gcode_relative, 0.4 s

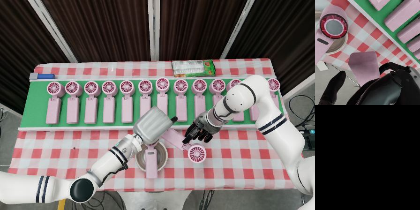R 355 -93 185, -36 89 -29, 41 -12 -90, 28, tips -28 99 110, -47 121 132, -42 84 79, -49 82 58, -69 84 49. L 386 -23 211, -7 -45 -89, 69 -67 28, 68, tips 19 86 127, 36 141 141, 40 86 94, 46 86 65, 62 90 52. Camera 209 -6 889, 37 1 -93, 3 -100 0

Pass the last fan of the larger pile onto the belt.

T1 G91 G1 X0.0 Y0.0 Z0.0 A0.0 B0.0 C0.0 S7.7
T2 G91 G1 X-2.1 Y-9.7 Z-16.9 A-0.4 B-0.1 C-0.1 S30.7
T2 M100 (thumb) -1.5 4.8 -4.9
T2 M100 (index) 0.4 -8.6 -0.7
